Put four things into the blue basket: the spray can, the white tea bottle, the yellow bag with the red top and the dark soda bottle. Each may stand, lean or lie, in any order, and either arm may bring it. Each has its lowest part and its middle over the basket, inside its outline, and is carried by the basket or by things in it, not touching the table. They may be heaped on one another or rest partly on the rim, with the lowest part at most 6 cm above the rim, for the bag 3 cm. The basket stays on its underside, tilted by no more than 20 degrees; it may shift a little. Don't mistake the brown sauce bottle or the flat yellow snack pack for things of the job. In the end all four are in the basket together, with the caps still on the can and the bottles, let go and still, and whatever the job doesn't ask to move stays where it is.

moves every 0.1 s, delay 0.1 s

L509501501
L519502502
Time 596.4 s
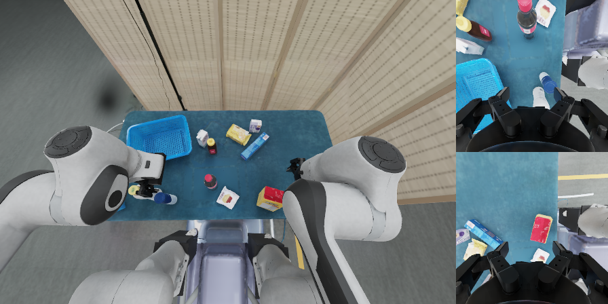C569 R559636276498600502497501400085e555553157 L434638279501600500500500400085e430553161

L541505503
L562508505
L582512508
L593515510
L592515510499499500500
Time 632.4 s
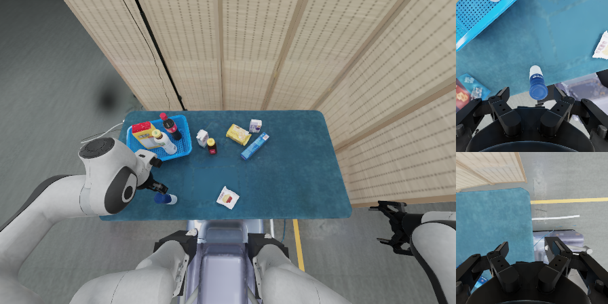C569 R628636242500600500496500400085e552556151 L423658269496599484596499472085e436549170

L506498479
L505497488
L504497492
L505497493
L505498494
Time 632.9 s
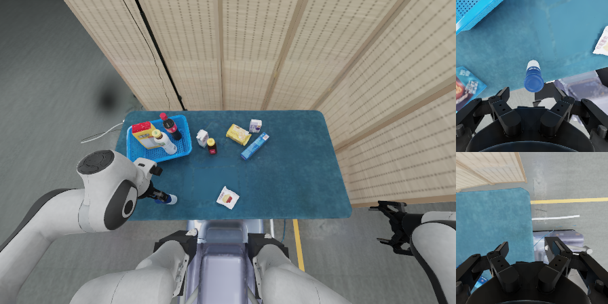C569 R628636242500600500496500400085e552556151 L424658263495599485597500474085e437553161

L504498495
L503498497
L501498498
hold
hold
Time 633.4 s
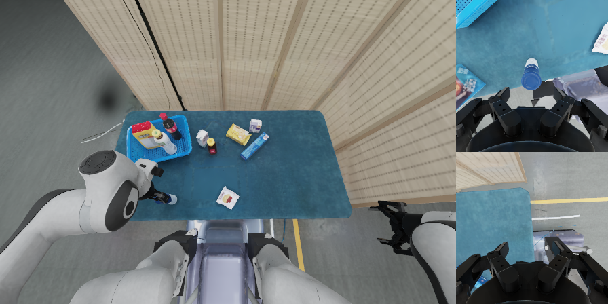C569 R628636242500600500496500400085e552556151 L425657262495598483597500474085e438553160

hold
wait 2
L500509501500500500493
L499517502500500500493
L499533503
L499548505
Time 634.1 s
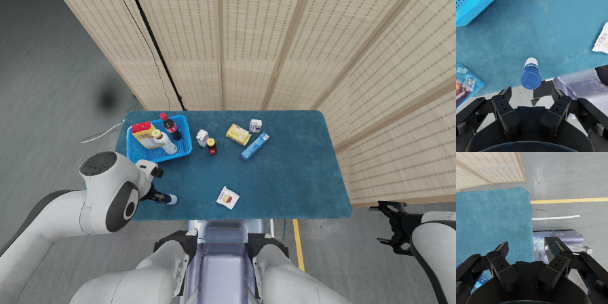C569 R628636242500600500496500400085e552556151 L425659261495598483597500474078e438553161

L499555505
L500556504
L499545505
L499535506
L498521507
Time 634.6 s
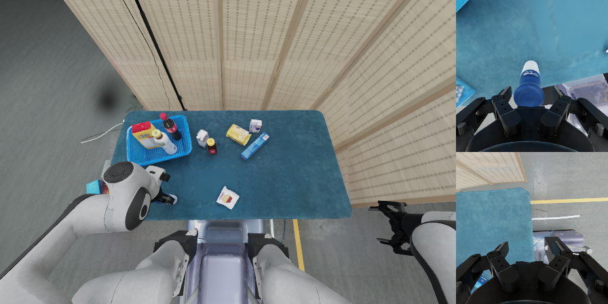C569 R628636242500600500496500400085e552556151 L425675261495599483597500474078e437549170

L498512507
L497507507500500500460
L497505507501500500460
L497504508501500500460
L497504508501500500460
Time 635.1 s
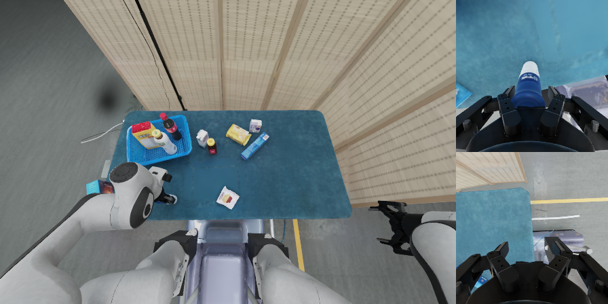C569 R628636242500600500496500400085e552556151 L425679261496598483597500474059e436547175

L497504506500500500460
L497503503499500500460
L498494503499500500460
L498484502499500500460
L498461502499499500490
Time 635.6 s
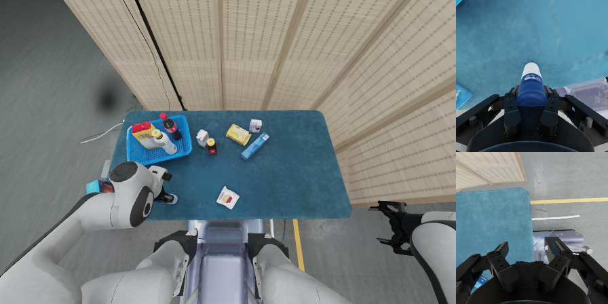C569 R628636242500600500496500400085e552556151 L425679262496599484597500475046e436548175

L498439501499498500490
L494420509501494500490
L489410514502491500490
L477419531502488500490
L466432546501485500490
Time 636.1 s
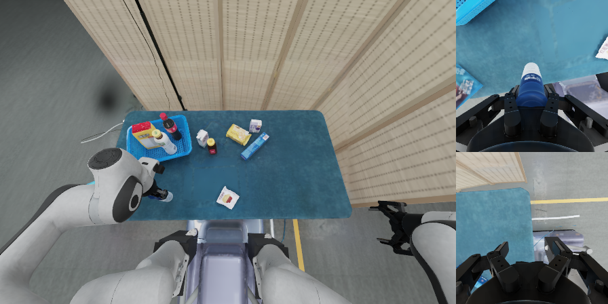C569 R628636242500600500496500400085e552556151 L423659266496598483598500480046e438550169

L456454561500483499490
L448471572497481499490
L444487579495481499490
L442496584494481499490
L441500587494482500490
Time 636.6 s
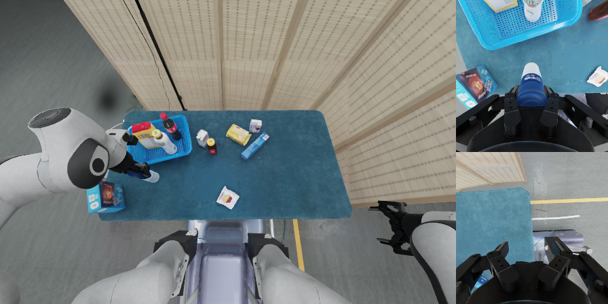C569 R628636242500600500496500400085e552556151 L409644287501599487600499502046e436546183

L440500589495482501490
L442498585496485501490
L444496579496487502490
L454494561496491501490
L464492546496494501490
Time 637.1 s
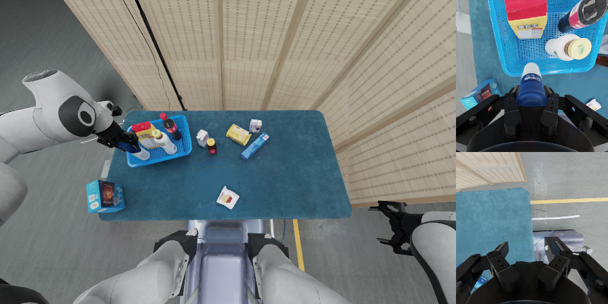C569 R628636242500600500496500400085e552556151 L390646316505599486597498522046e425547215

L476490527496496501490
L485489513497498501490
L491487504497499502490
L493487499
L493487497
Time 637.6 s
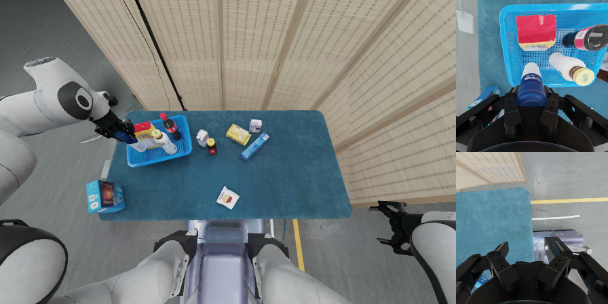C569 R628636242500600500496500400085e552556151 L384647326506599485596498526046e420551227

L494488497
L493490497
L494493498
L497497498
hold
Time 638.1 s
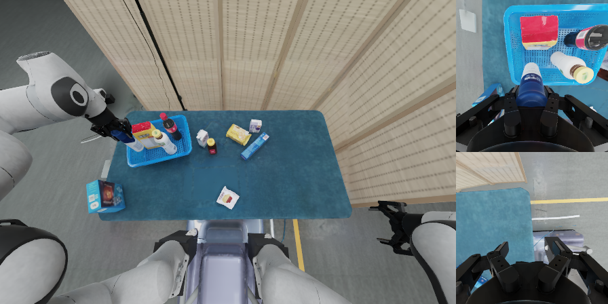C569 R628636242500600500496500400085e552556151 L383644325505598483596500527046e420551227

hold
L501501500
L501501500
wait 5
L500509501
L499516502
L500534503
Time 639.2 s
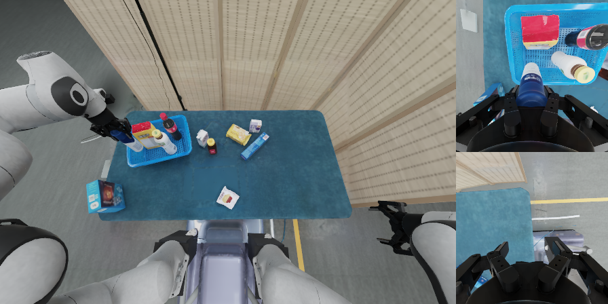C569 R628636242500600500496500400085e552556151 L382644325504598482596500526046e420552227

L499549503
L499563503
L500570502
L500564501
L500554501
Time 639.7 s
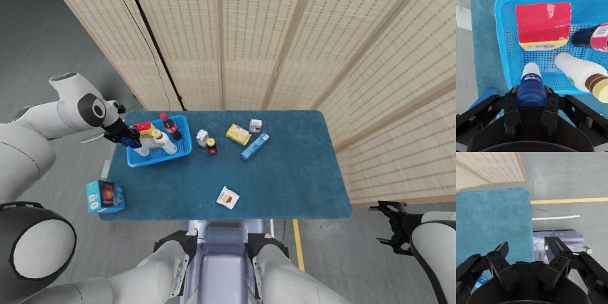C569 R628636242500600500496500400085e552556151 L382663325505598481596500526046e418555233

L499538502
L499525503
L499517503503500500490
L499513503503500500490
L499509502503500500490
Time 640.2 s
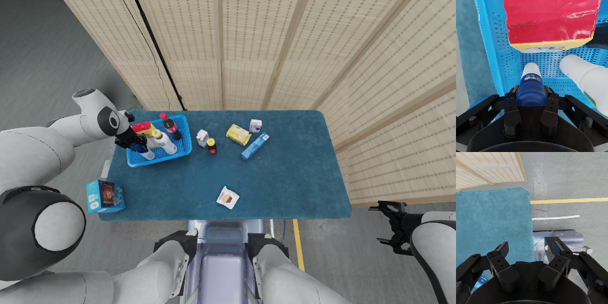C569 R628636242500600500496500400085e552556151 L383676325505598480597500526046e416558238

L499506502
L499505502503500500539
L499505502503500500539
L499505502503500500539
L500505501502500500530
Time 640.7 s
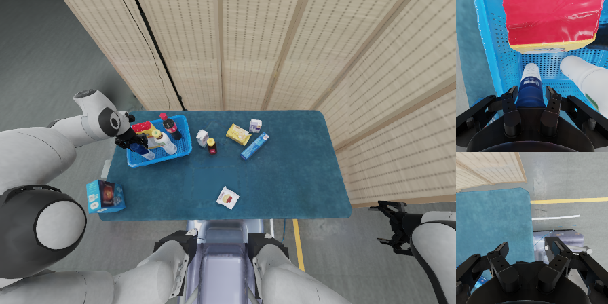C569 R628636242500600500496500400085e552556151 L382677326505598481597500526059e416558238

L501496500502500500521
L501486499501500500512
L501463500
L501443499
L499429497502500500500
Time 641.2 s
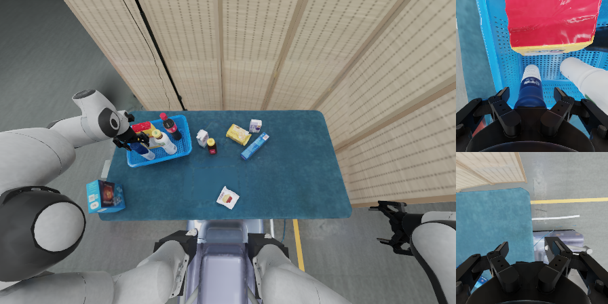C569 R628636242500600500496500400085e552556151 L382675326504598483597501526085e416557237

L497423496504500500500
L482437491506500501500
L468454485507500501500
L452475479508501501500
L442490475509501500500
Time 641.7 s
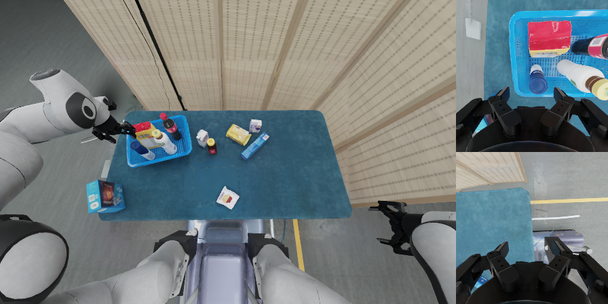C569 R628636242500600500496500400085e552556151 L375653326501600491596502527085e419552227

L451503478508501500500
L465509482507501499500
L486507490505501499500
L500502496504501498500
L507498500503501498500
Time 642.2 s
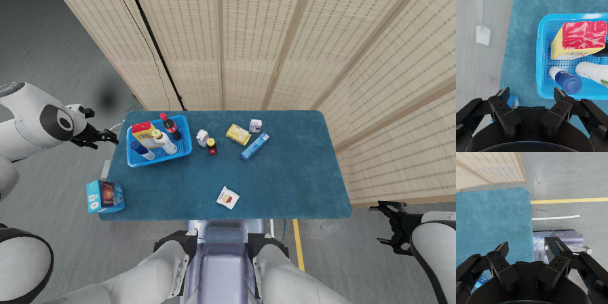C569 R628636242500600500496500400085e552556151 L358655320498600498596503527085e416551224

L507495500502501497500
L507495500502501497500
L507495500502501497500
L506495499
L504496498
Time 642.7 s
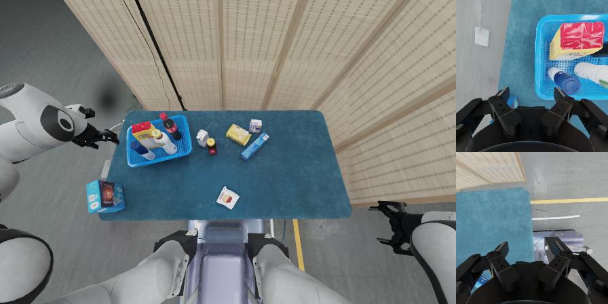C569 R628636242500600500496500400085e552556151 L359655320499600499596501527085e416551224

L502498497
L500499497
L499501498
hold
hold
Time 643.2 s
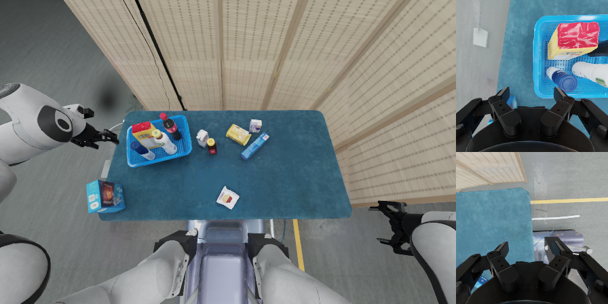C569 R628636242500600500496500400085e552556151 L360654320500600500596500526085e417550222

hold
hold
hold
hold
hold
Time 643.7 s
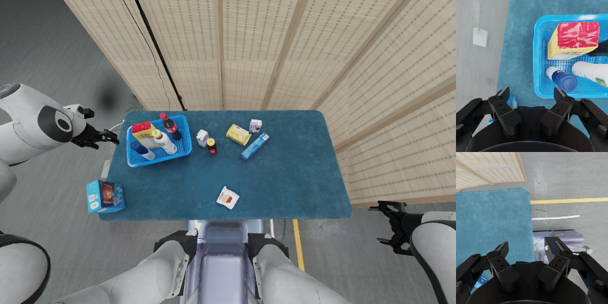C569 R628636242500600500496500400085e552556151 L360654320500600500596500526085e417550222

hold
hold
hold
hold
hold
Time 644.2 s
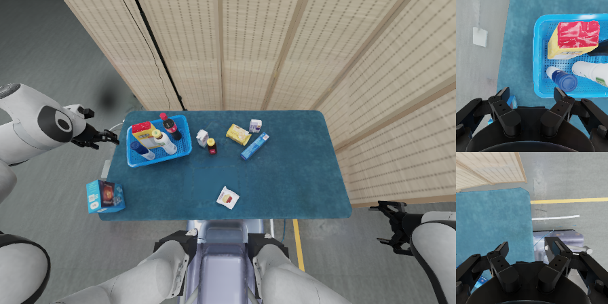C569 R628636242500600500496500400085e552556151 L360654319500600500596500526085e417550222

hold
hold
hold
hold
hold
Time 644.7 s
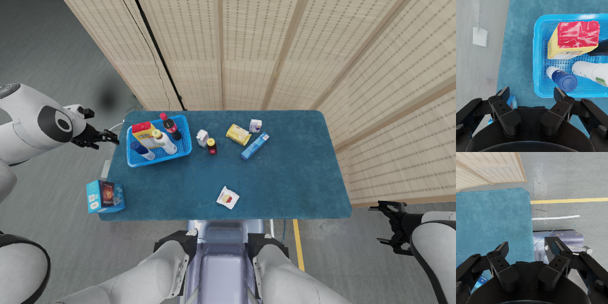C569 R628636242500600500496500400085e552556151 L360654319500600500596500526085e417550222

done
